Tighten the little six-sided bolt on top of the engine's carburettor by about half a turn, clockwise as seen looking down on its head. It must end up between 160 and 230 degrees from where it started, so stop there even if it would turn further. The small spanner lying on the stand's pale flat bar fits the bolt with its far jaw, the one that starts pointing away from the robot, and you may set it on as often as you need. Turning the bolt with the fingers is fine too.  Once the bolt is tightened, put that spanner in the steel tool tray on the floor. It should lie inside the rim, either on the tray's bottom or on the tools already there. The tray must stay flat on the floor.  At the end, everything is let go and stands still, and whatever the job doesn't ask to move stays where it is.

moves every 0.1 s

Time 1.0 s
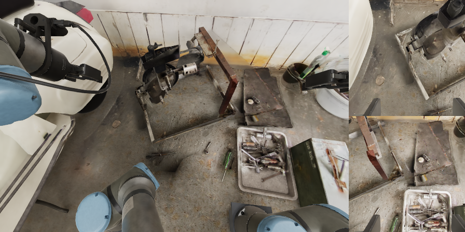C560 R594586314505588547599500489087 L424587331506588546599499490087

R500500500500500500460 L500500500500500500460
R500500500500500500460 L500500500500500500460
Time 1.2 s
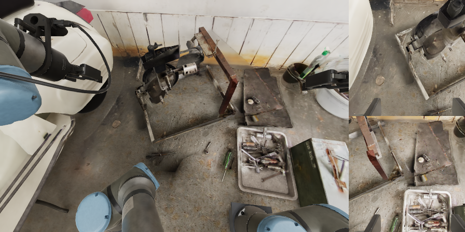C560 R594586314505588547599500489078 L424587331506588546599499490079

R500500500500500500460 L500500500500500500460
R500500500500500500460 L500500500500500500460
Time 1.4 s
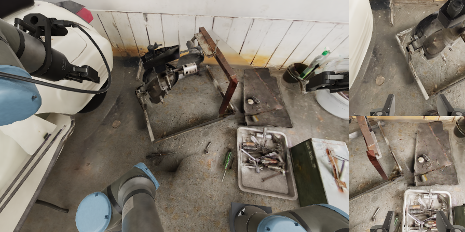C560 R594586314505588547599500489050 L424587331506588546599499490051

R500500500500500500470 L500500500500500500460
R500500500500500500481 L500500500500500500471
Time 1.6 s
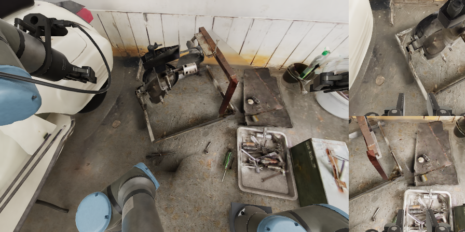C560 R594586314505588547599500489028 L424587331506588546599499490023

R500500500500500500495 L500500500500500500486
hold
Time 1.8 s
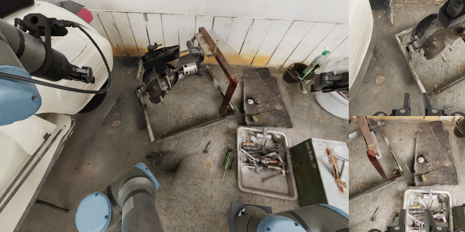C560 R594586314505588547599500489026 L424587331506588546599498490016

hold
L501497503
L503491512498501499500
L506484527496501499500
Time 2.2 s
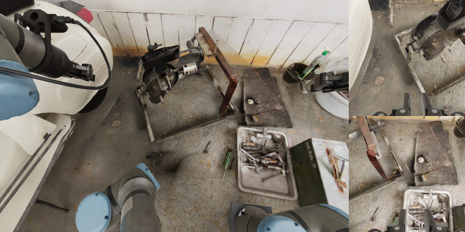C560 R594586314505588547599500489026 L424586332506589546599498490016

L511479542493502499500
L519479556492503499500
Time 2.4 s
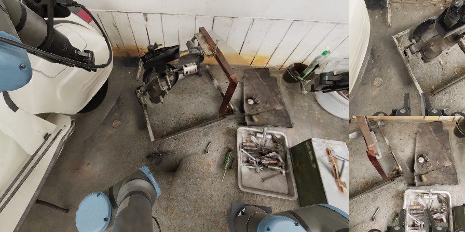C560 R594586314505588547599500489026 L427581342508591541599497488016

L530481568492503500500
L542489577492503501500
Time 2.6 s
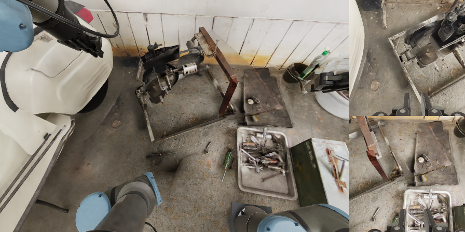C560 R594586314505588547599500489026 L430579351509592537599496487016

L555496581492503502500
L564505579493503503500
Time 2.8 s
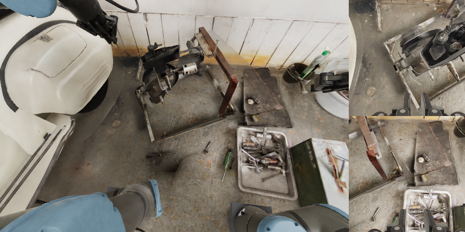C560 R594586314505588547599500489026 L443578370508595531599496484016

L570512571494503504500
L569517558496502504500
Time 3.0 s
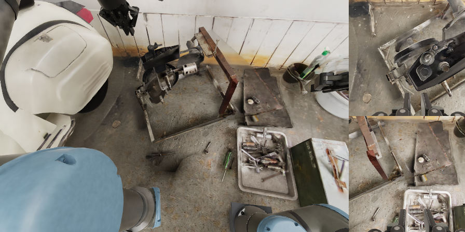C560 R594586314505588547599500489026 L455580383506596527598499483016

L559517543497502503500
L539512525
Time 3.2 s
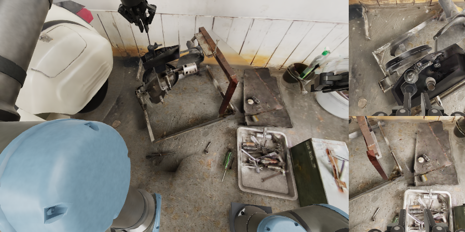C560 R594586314505588547599500489026 L466583390505596526598500482016

L517505511
L504501502
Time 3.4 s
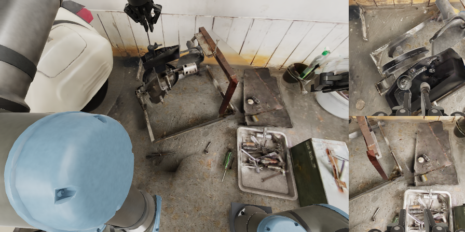C560 R594586314505588547599500489026 L468584392505597525598500481016

hold
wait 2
L501510507495499501500
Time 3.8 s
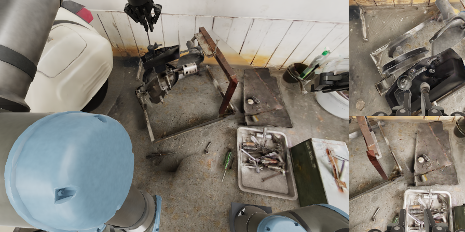C560 R594586314505588547599500489026 L468584392505597525598500482016

L503532520485499503500
L505553528476498504500
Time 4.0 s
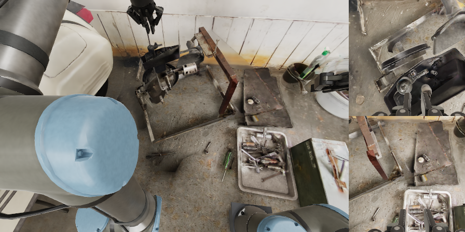C560 R594586314505588547599500489026 L469587394503598519598500482016

L504551524478499504500
L502528511488499502500
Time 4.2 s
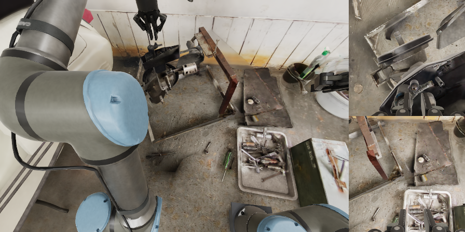C560 R594586314505588547599500489026 L470599400500600501599500483016

L501508502497500501500
L500500499
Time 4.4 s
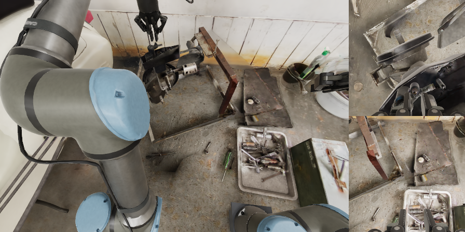C560 R594586314505588547599500489026 L470600400500600500599500483016

hold
hold
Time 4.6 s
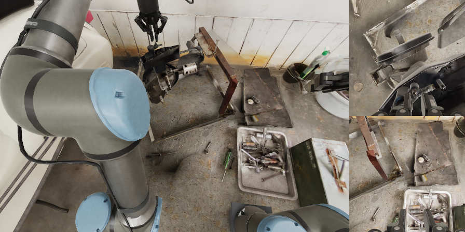C560 R594586314505588547599500489026 L470601400500600500599500483016

hold
hold
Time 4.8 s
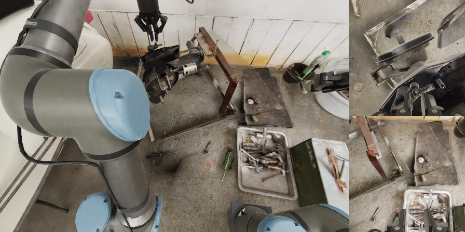C560 R594586314505588547599500489026 L470600400500600500599500483016

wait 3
L500504501
L500513503500501500500
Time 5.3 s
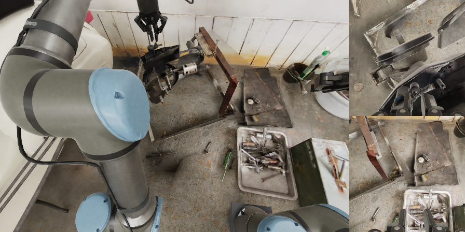C560 R594586314505588547599500489026 L470601400500600500599500483016

L500517503
L500511502
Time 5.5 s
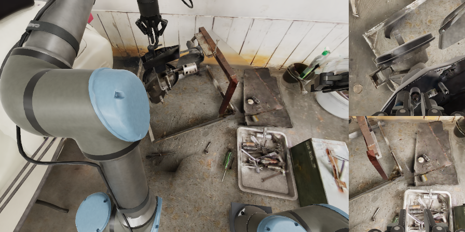C560 R594586314505588547599500489026 L470604401500600500598500483016

L500504501
hold
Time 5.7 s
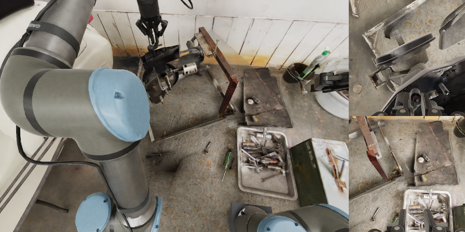C560 R594586314505588547599500489026 L470605401500600500598500483016

hold
hold
L500500500500501500484
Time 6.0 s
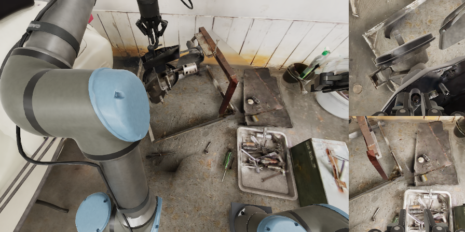C560 R594586314505588547599500489026 L470605401500600500598500482016

L500500500500501500484
L500500500500501500485
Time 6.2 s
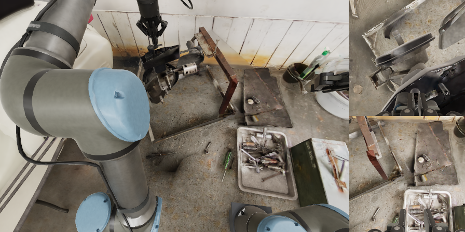C560 R594586314505588547599500489026 L470605401500600500598500482008

L500500500500500500492
L500500500500500500492
L500500500500500500492
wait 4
L500500500500514500492
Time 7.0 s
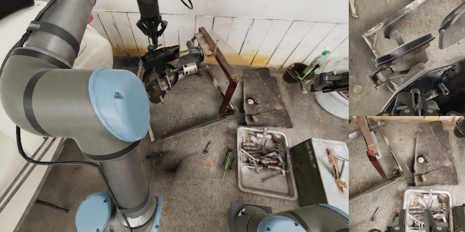C560 R594586314505588547599500489026 L470605401500600500598500480008

L500500500500528500492
L500500500500547500492
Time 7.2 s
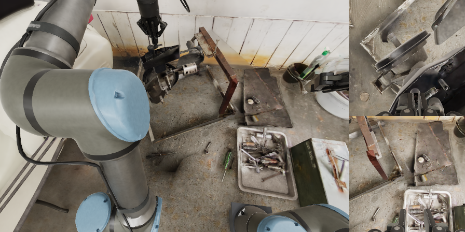C560 R594586314505588547599500489026 L470605401500600500591500460008

L500500500500557500492
L500500500500563500492
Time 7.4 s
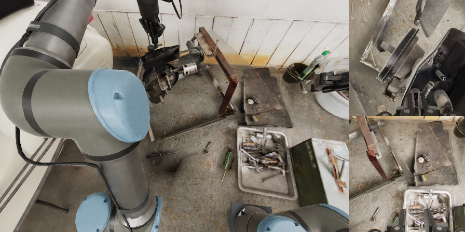C560 R594586314505588547599500489026 L470605401500600500570500428008

L500500500500563500492
L500500500500563500492
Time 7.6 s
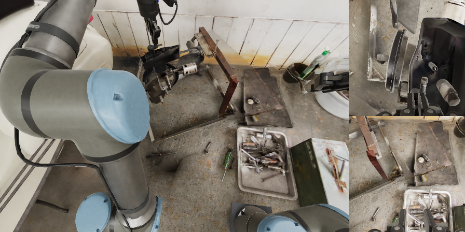C560 R594586314505588547599500489026 L470605401500600499536500407008

L500500500500564500492
L500500500500563500492
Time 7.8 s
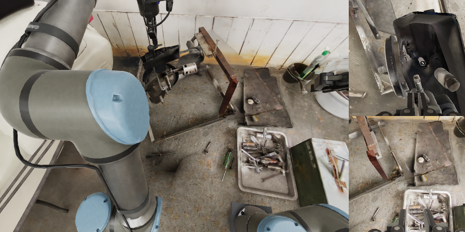C560 R594586314505588547599500489026 L470605401500600499495499400008

L501500500500563500492
L500500500500563500492
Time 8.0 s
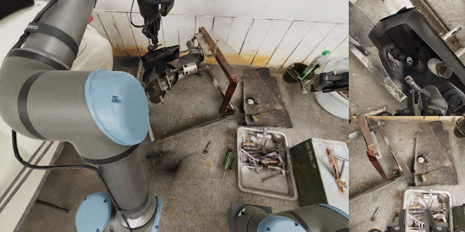C560 R594586314505588547599500489026 L470605401499600500456499410008

L500500500500563499492
L500500500500563499492
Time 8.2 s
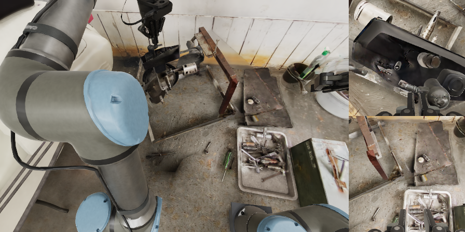C560 R594586314505588547599500489026 L470605401500600500424500435008

L500500499500563500492
L500500499500563500492
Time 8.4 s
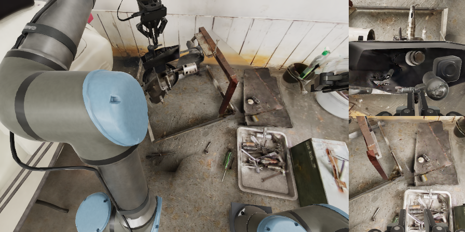C560 R594586314505588547599500489026 L470605401500600500404500471008

L500500499500563500492
L500500499500554500492
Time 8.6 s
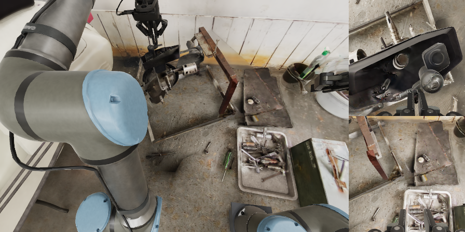C560 R594586314505588547599500489026 L470605402500600500401500511008

L500500499500544500492
L500500499500524500492
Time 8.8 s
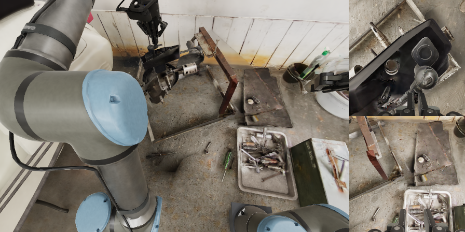C560 R594586314505588547599500489026 L470605401500600500406500535008

L500500499499510500492
L500500499499501500514
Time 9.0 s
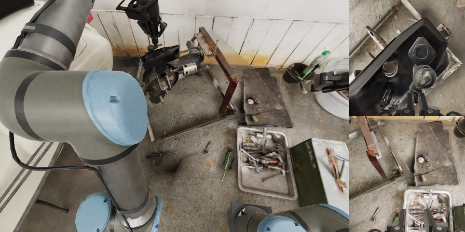C560 R594586314505588547599500489026 L470605401500600500408500539008

L500500499499500500506
L500500499500500500506
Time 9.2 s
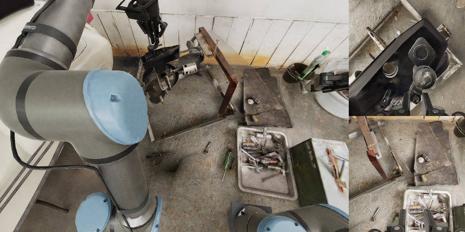C560 R594586314505588547599500489026 L470605401500600500408500540016

hold
hold
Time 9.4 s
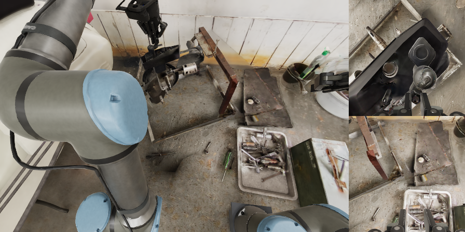C560 R594586314505588547599500489026 L470605401500600500408500539014

hold
hold
L500492501
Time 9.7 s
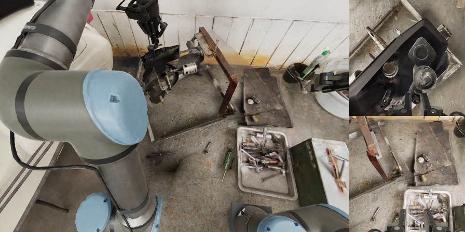C560 R594586314505588547599500489026 L470604401500600500408500539014

L500475503
L500456504
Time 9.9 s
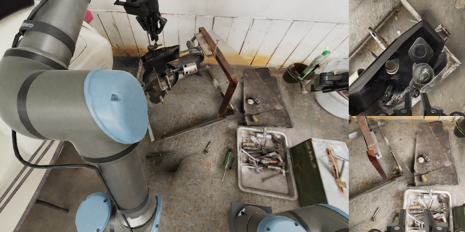C560 R594586314505588547599500489026 L470601401500600500408500539014

L500447502
L500450499
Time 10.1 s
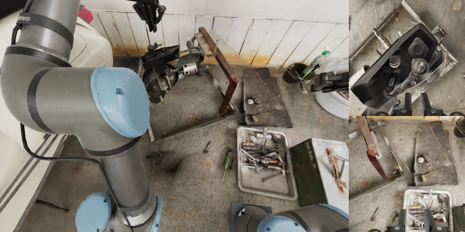C560 R594586314505588547599500489026 L470588402500600500408500539014

L500466498
L500486499
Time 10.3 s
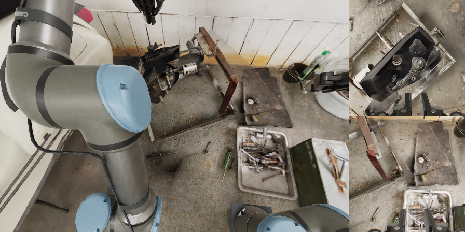C560 R594586314505588547599500489026 L470582401500600500408500539014

hold
L500502501
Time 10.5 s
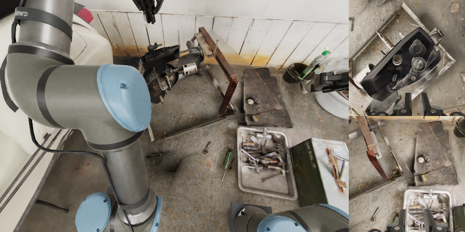C560 R594586314505588547599500489026 L470581401500600500408500539014

L500502501
hold
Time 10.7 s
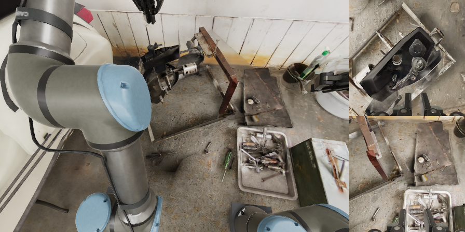C560 R594586314505588547599500489026 L470582401500600500408500539014

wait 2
R499498504
R496494514499501500500
R492489530499502501500
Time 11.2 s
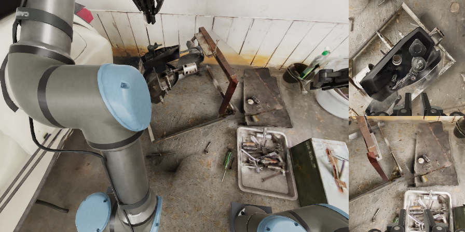C560 R593584317506589546599500488026 L470582401500600500408500540014

R486486547498503501500
R481486562497504502500
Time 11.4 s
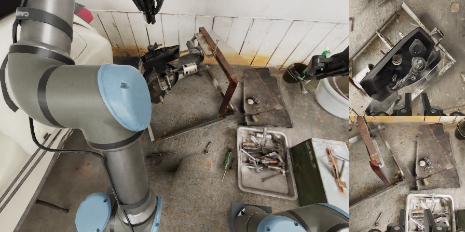C560 R590582326506589545599500486026 L470582401500600500408500540014

R475488576496504502500
R471494586496505502500
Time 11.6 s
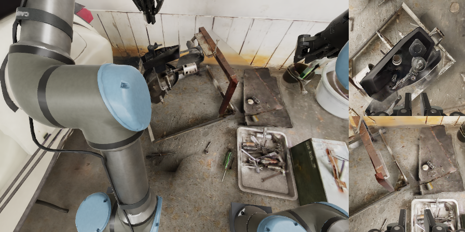C560 R586580340506590542599501483026 L470582401500600500408500540014

R465502595496505501500
R461511600496506501500
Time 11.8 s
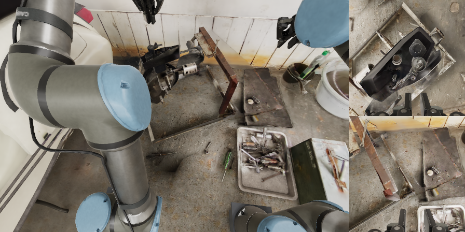C560 R579580358507592540598501480026 L470582401500600500408500540014

R457522603495506501500
R454532601495506501500
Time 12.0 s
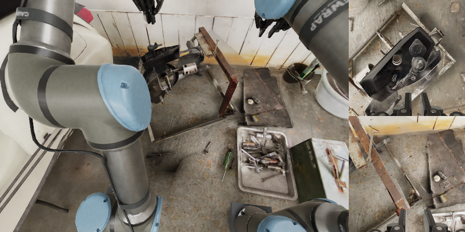C560 R571584377508593536597502476026 L470582401500600500408500540014

R453542596496506501500
R454549587496506501500
